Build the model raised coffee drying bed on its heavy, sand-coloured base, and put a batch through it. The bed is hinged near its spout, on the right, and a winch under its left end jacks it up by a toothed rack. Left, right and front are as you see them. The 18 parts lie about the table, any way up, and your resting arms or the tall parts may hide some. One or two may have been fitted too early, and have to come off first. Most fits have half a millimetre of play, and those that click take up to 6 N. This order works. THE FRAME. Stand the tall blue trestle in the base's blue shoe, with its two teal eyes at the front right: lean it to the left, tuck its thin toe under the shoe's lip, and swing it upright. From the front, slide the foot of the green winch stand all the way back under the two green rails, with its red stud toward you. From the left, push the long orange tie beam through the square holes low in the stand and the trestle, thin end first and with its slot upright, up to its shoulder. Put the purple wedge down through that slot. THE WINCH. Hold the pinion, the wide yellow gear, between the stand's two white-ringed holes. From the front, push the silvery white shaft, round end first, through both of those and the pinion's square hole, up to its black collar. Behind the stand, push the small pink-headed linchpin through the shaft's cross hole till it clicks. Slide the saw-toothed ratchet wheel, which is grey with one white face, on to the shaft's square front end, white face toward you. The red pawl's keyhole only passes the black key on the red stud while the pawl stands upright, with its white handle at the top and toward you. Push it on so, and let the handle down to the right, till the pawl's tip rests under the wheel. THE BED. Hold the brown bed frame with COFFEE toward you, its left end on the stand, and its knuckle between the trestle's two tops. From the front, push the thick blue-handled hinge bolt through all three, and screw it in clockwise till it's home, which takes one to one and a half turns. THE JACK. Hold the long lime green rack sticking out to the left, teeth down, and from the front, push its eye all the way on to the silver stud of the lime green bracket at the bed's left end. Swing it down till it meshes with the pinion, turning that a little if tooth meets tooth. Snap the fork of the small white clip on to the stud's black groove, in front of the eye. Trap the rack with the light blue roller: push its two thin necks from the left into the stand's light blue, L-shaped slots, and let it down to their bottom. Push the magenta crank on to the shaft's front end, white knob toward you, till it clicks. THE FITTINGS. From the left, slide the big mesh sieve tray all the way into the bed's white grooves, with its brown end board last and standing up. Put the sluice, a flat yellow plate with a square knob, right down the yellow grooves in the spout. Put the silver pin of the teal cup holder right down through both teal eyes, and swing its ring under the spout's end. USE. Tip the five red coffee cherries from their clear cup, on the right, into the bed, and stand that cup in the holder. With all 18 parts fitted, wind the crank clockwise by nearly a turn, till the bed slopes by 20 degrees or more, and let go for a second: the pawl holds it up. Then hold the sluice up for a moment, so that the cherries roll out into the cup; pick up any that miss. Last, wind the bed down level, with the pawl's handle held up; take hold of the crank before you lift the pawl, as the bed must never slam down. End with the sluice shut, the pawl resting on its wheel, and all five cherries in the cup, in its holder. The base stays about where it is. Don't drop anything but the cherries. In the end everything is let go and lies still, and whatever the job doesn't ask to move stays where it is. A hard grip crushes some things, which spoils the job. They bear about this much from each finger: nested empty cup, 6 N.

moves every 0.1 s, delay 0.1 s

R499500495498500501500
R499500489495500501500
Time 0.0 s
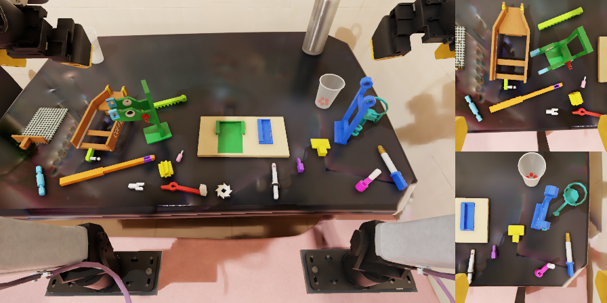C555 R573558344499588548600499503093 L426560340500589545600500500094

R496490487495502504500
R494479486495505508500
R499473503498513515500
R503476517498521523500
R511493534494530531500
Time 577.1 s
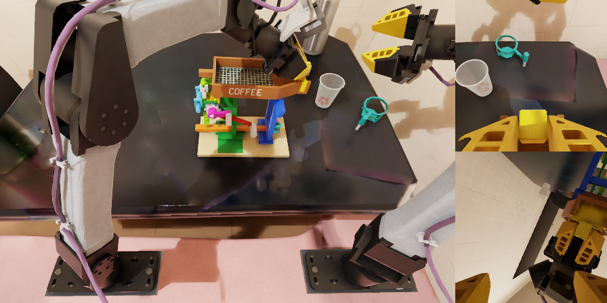C555 R568566367420531552462541417060 L539579363584553498498499400018

hold
hold
hold
hold
R499500496499499500500 L500499500499499500525
R498499492498498501500 L500499500499500500525
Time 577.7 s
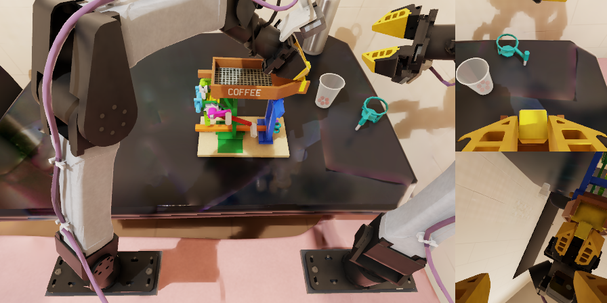C555 R568566367420531552462541417060 L539579363584554499499499400021

R504500488496498497500 L498498499500501500521
R510501485495497494500 L497495497500503498500
R525514495493496483527 L491491495500503498500
R536531504490494476527 L485489494499504499500
R542552510486490468514 L477482496500503498500
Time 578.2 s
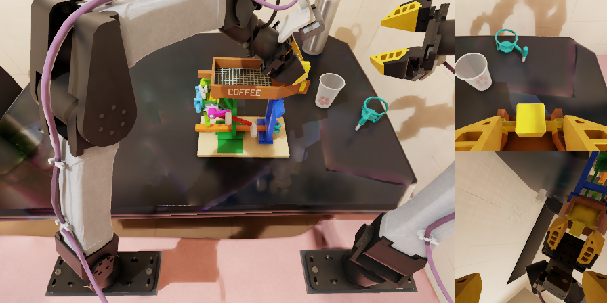C555 R574566367424541550469544416086 L537580362582557498500497400041

R544566510484487463500 L473475498501503497500
R548574507481483459500 L475471496500503496500
R552577506480480456500 L479470492499505496500
R553575505479478458500 L485465494502505494495
R551573503479477460500 L488459499506506492495
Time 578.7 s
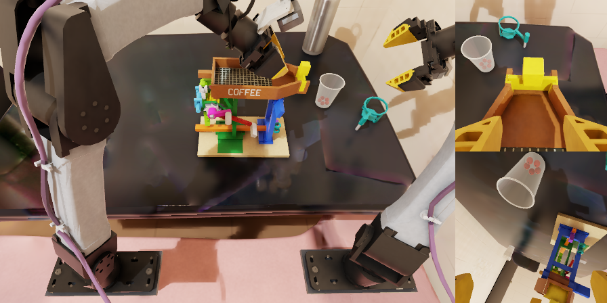C555 R593590376447579531503538407086 L526576363580560498501495400040

R544563500480479466500 L488457501510506490500
R539554498482482471500 L488457501514507489500
R529541497486486479500 L484455501523510488500
R522533498489489484500 L480452502532512487500
R512527494490492490500 L469453500546513486500
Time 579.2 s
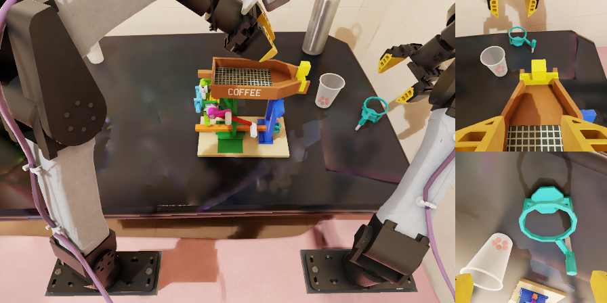C555 R606607380471595512528521406086 L518564364583555505498513401037

R504524492491493494500 L461455499556513486500
R501519492492495496500 L454463491565512489500
R500518493493495498500 L452466486571512491500
R501516494494496498500 L456480479571510496500
R502515494494496498500 L461489478570509499500
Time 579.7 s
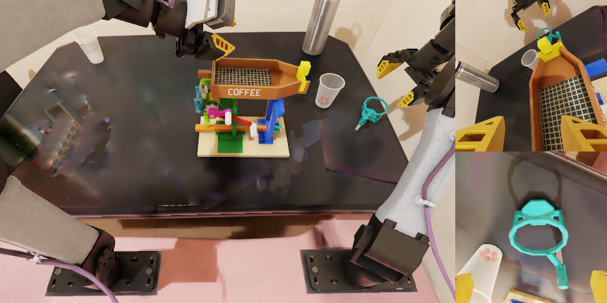C555 R607609380474596509531517407086 L496559357587540530493569428037

R502515494494496498500 L470503479564507501500
R502515494494496498500 L476512480558506503500
R501514495494497498500 L484517483550504503500
R500510496496498499500 L489516485545504503500
R499504497 L494517487538503502500
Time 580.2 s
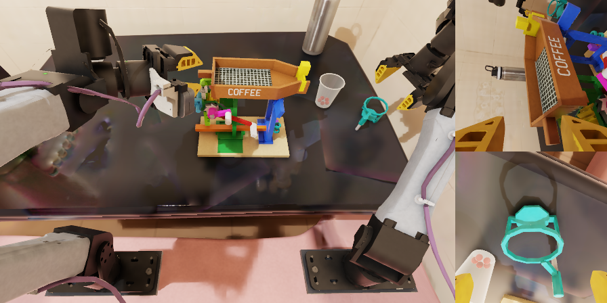C555 R607613379476597504534513407086 L484575346585525546486596474037

R499500497 L497518488532502501500
R499499497 L500518488527502500500
R499499498 L502518488524501500500
R499497499 L503503495521501499500
R499497499 L503491501517501499500
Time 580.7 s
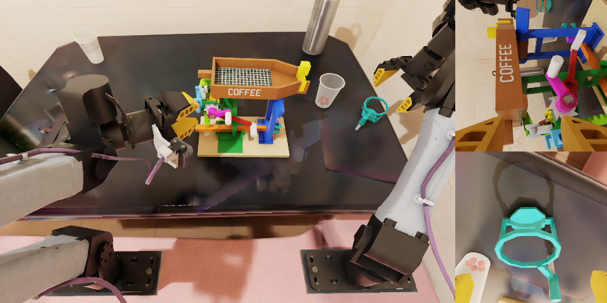C555 R607614378476597503535511407086 L482591338585518550483598494037

R500497500 L503483506514501499500
R500496500 L503486505510501499500
R500495501 L503490504507501499500
R500495501 L503491504506501499500
R500496501 L502493503505501499500
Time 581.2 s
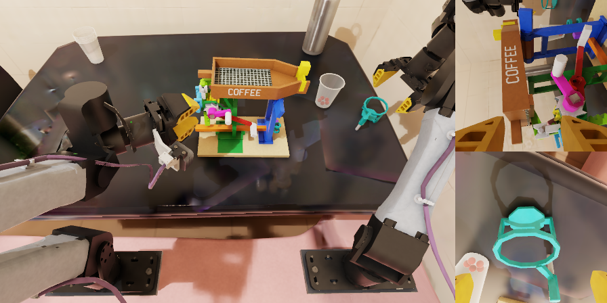C555 R607615378476597502535511407086 L483588339585513551483599502037

R500496501 L502494502504500500500
R500496501 L501494501503500500500
R500496501 L501496501
R500496501 L500497501
R500496501 L500497501
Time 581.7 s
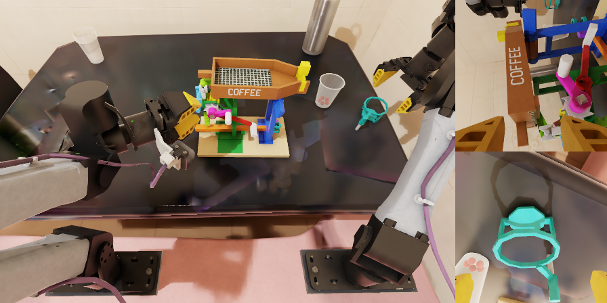C555 R607615378476597502535511407086 L483587339586512550483598505037

R500496501 L500498501
R500496501 L500498501
R500496501 L500498501
R500496501 L500498501
R500496501 L500498501
R500497500
R500498500
R500498499
R500498499
R500498499
hold
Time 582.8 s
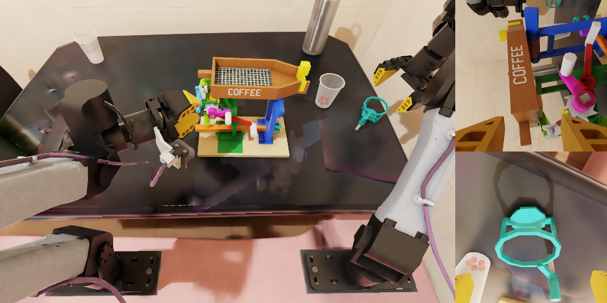C555 R607614378476597503535512407086 L483586340586511550484598506037

hold
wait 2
L500515492497501501500
L501531484495501501500
L499537479490503502500
L497539476486504502500
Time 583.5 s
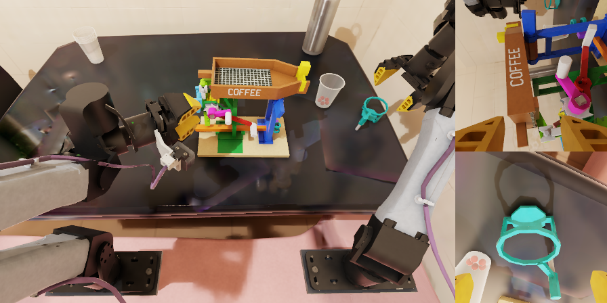C555 R607613378476597504535512407086 L484591337586514549483598503037

L490522482483502499500
L485514483478500495500
L480509485469498490500
L481510488461497486500
L480508492452495481500
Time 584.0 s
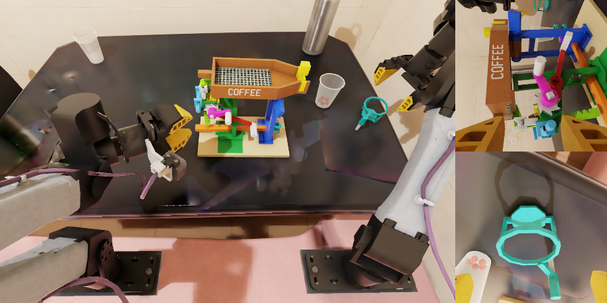C555 R607613378476597504535512407086 L477593335584519552488598483037

L480504494448493477500
L479501492444491473500
L480500490441490469500
L480498488439489465500
L480495487438488462500
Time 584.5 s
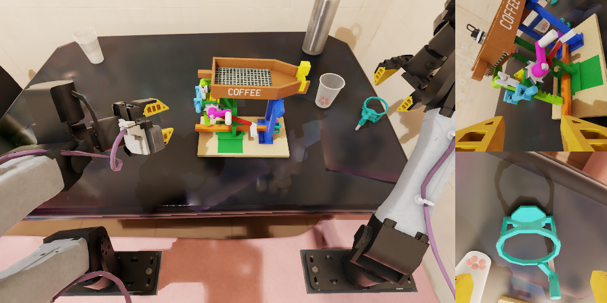C555 R607613378476597504535512407086 L466590338580526554521573435037

L480492486438487459500
L481490486438487457500
L482488484440486454500
L483485484442486453500
L484482484449487454500
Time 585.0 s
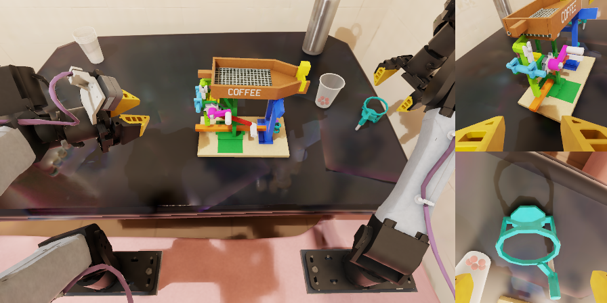C555 R607613378476597503535512407086 L454585338577526559559507420037

L485479486455488456500
L489480488464490461500
L491482489472492466500
L495486491480495473500
L497489493485496478500
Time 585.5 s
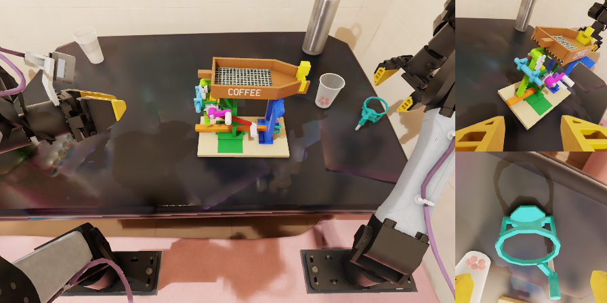C555 R607613378476597503535512407086 L446578337574523564566459438037

L501492494490499483500
L503493494493500486500
L503493494496501488500
L503494495497501489500
L503494495498502490500
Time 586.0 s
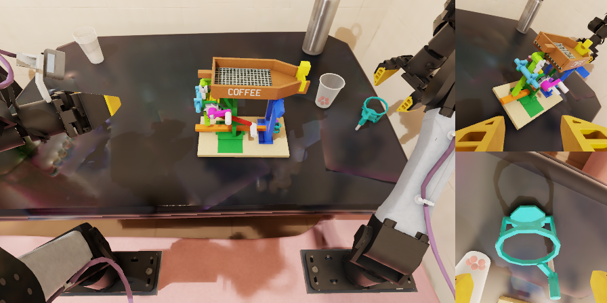C555 R607613378476597503535512407086 L445577337573522564565451442037

L504494495498502490500
L503495495498502492500
L503496497499501494500
L502498498500501496500
hold
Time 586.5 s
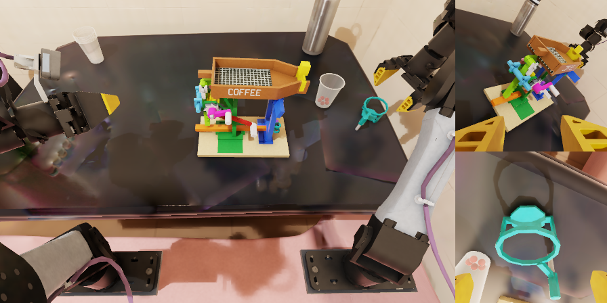C555 R607613378476597503535512407086 L446576335576517563560444443037

hold
L500503499
L500503500
L500503500
L500503500
L500503500
L500503500
L500502500
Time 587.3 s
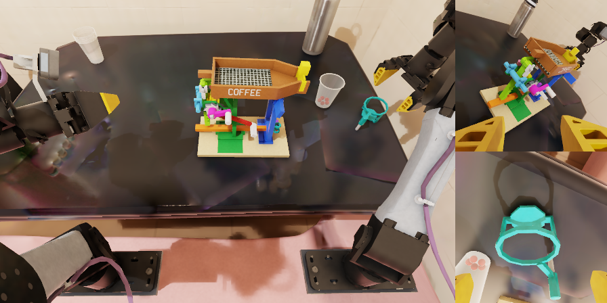C555 R607613378476597503535512407086 L446576335576516563559444442037

hold
hold
hold
R501504506502500499500
R503508512504500498500
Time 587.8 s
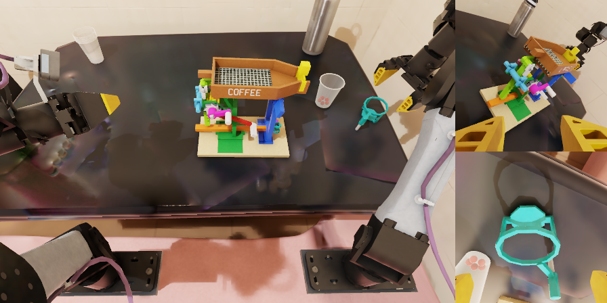C555 R607614378476597503535511407086 L446576335576516563559444442037

R500518512504500498500
R497527514504500498500
R493528509502500499500
R493520509503500498500
R498509511505500497500
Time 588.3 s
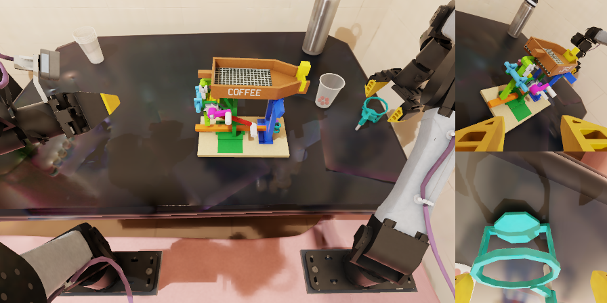C555 R604624376473596497536507407086 L446576335576516563559444442037

R502500512506501497500
R505493515507501496500
R505492514507501496500
R505492513506501497500
R504492513506501497500
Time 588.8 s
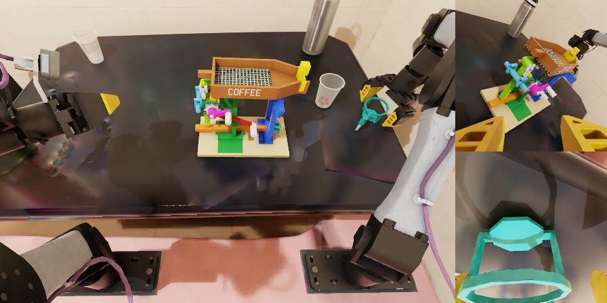C555 R603626376474596498536507407086 L446576335576516563559444442037

R504493511506501497500
R503493510505500497500
R502495507503500498500
R501499503
hold
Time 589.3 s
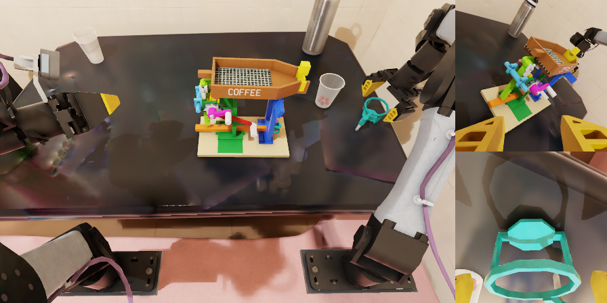C555 R604624379476597503535511407086 L446576335576516563560444442037

R500502500
R500503499
R500503499
R500503499
R499504498
R499505497
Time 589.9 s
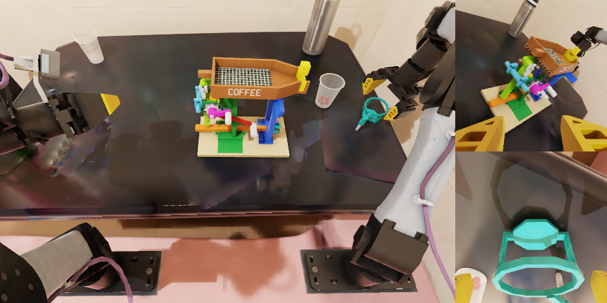C555 R604623380477597504535512407086 L446576335576516563560444442037

R499505497
R499505497
R499505497
R499505497
R499505497
R499505497
R499504497
R499504497
R499504497499500501460
R499504497499500501460
R499504497499500501460
R499504497499500501460
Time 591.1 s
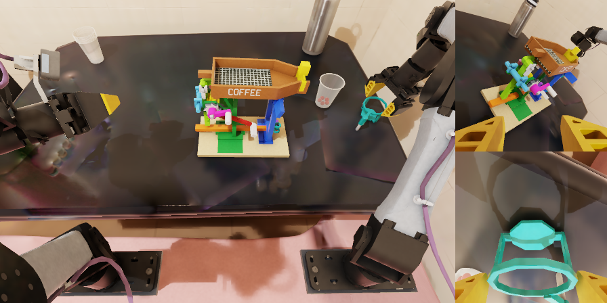C555 R604623380477597504535512407062 L446576335576516563560444442037

R499504498499500501460
R499504498499499501460
R497501493496499502490
R495498489494500503490
R495486489495500502490
R496475491496500502490
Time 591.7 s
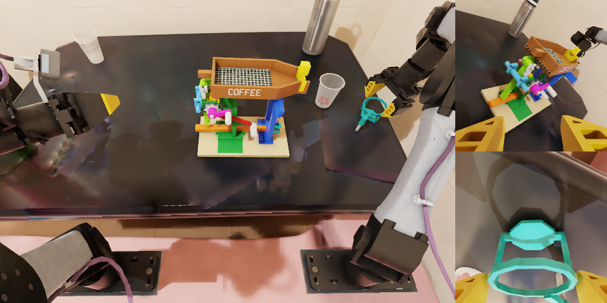C555 R604623378475597501535510407062 L446576335576516563560444442037

R500470500500499500490
R504468507504500498490
R503478505503500499490
R501488501
R500493499
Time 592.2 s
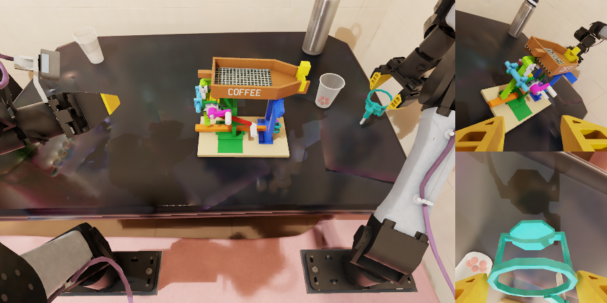C555 R604615379476597503535511407062 L446576335576516563560444442037

R500494500
R500493501
R500493501
R501494501
R501495501
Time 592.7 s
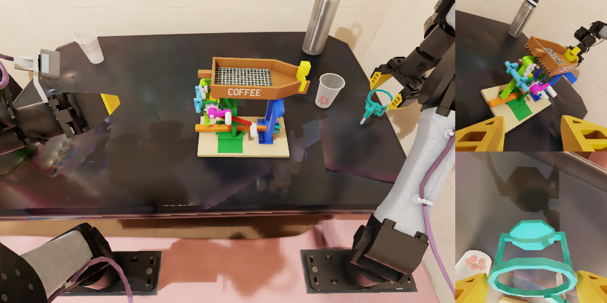C555 R604615379476597502535511407062 L446576335576516563560444442037

R500496501
R500498501
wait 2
R498497498499500500490
R497494495497500501490
R497489497498503501490
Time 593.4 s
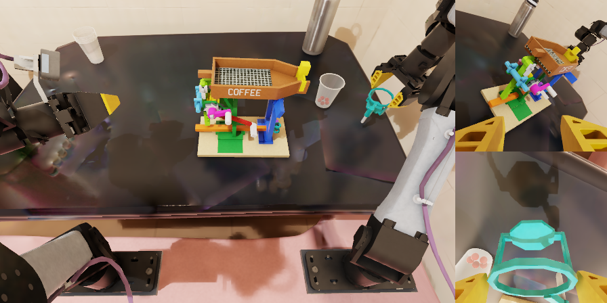C555 R604613379476597502535511407062 L446576335576516563560444442037

R497486500500505500490
R491484499500511501490
R485479499500517502490
R471469494501524503490
R459457489502529504490
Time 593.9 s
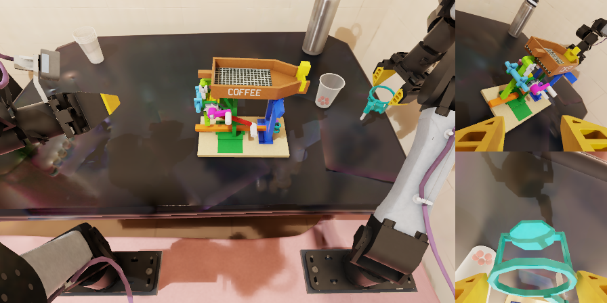C555 R601612377474597500523506403062 L446576335576516563560444442037

R448446480504533504490
R445443477507536504490
R443457469506535505490
R445471467505532506490
R452490477506527505490
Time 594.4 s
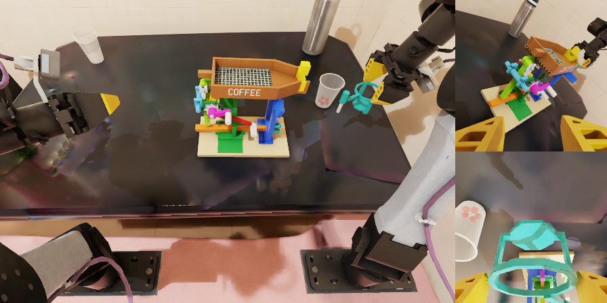C555 R579596361471595507487503401062 L446576335576516563560444442037

R458503487507522504490
R461514500507517503490
R460519507506512503490
R460517513506507502490
R460513514506504502490
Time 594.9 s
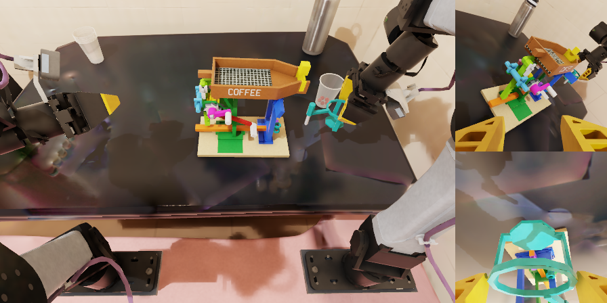C555 R561603354469595507472498404062 L446576335576516563560444442037

R469506513507502502490
R477503509506502501490
R488501507506502501490
R494499506505502501490
R497498505505502501490
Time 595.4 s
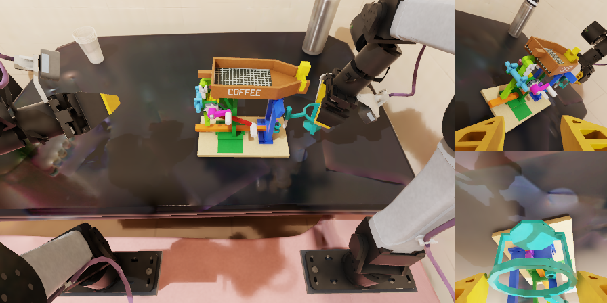C555 R553606356469595508472499404062 L446576335576516563560444442037

R498498505505502501490
R498498505505502501490
R498498504505501501490
R498496503505501501490
R498495503504501501490
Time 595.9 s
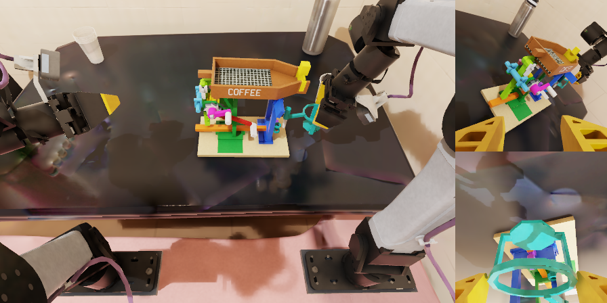C555 R553607356469595510471500404062 L446576335576516563560444442037

R498494502504500501490
R498496501
hold
hold
hold
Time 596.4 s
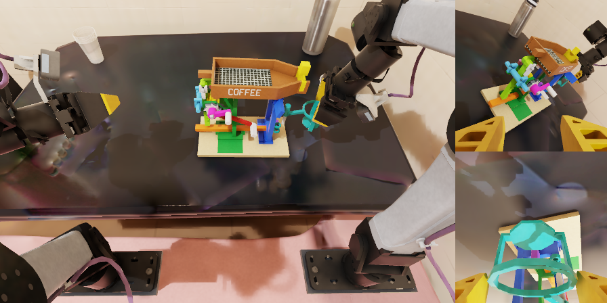C555 R552605357468594513470504405062 L446576335576516563560444442037

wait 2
R499501501
R498502502500501500490
R496502502
R495503503
R495504503
R495504502499501500490
R497504502
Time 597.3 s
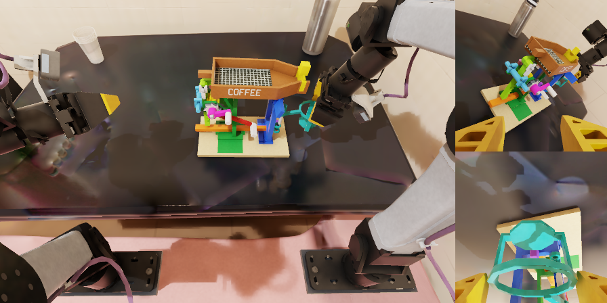C555 R550606357468594514471504404062 L446576335576516563560444442037

R499503502
R501503502
R501503502
R501503502
R501503502
R501503502
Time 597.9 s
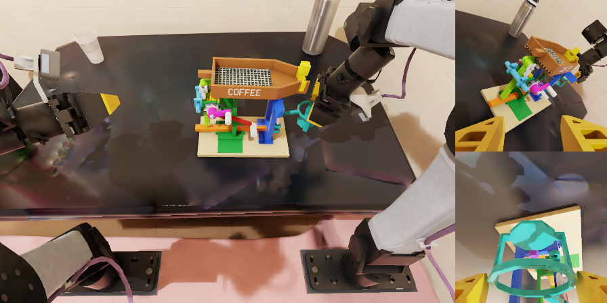C555 R549606357468594514470504405062 L446576335576516563560444442037

R501503502
R501503501
R501503501
R501503501
R501502501
hold
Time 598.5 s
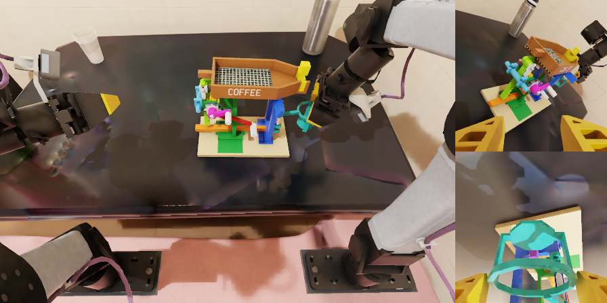C555 R549606357468594513470503405062 L446576335576516563560444442037

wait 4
R502499501
R502500501
R502500501
R502500501
R502501501
R501501501
R501501501
R501501501500499499490
R500502501
R500502500499499500490
R499502500
R499503500
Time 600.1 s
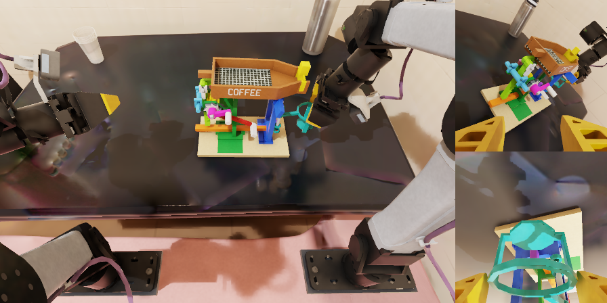C555 R550607358468594512470502405062 L446576335576516563560444442037

R499503500499499500490
R500503500
R500502500
hold
hold
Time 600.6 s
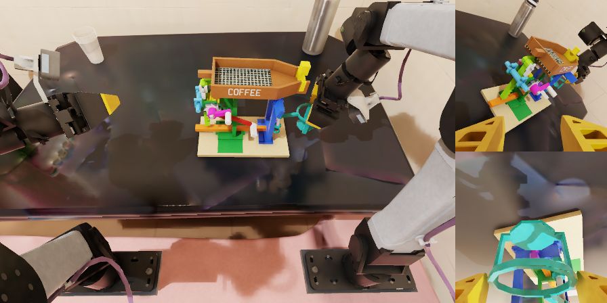C555 R550608358468594511470501405062 L446576335576516563560444442037

hold
R500500501
R500501502501500500490
R500502502
R500503501502500500490
R501504501
R501506500
R500508500
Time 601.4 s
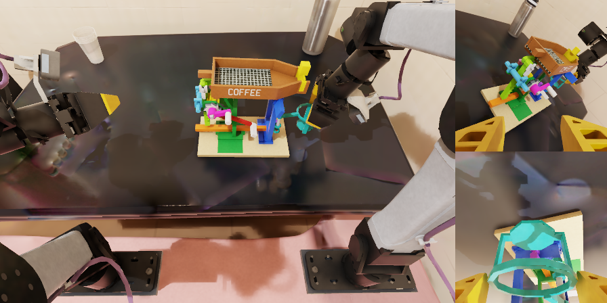C555 R550608358468594511471502404062 L446576335576516563560444442037

R500510500502500500490
R500512500
R500513500
R500513500
R500514499
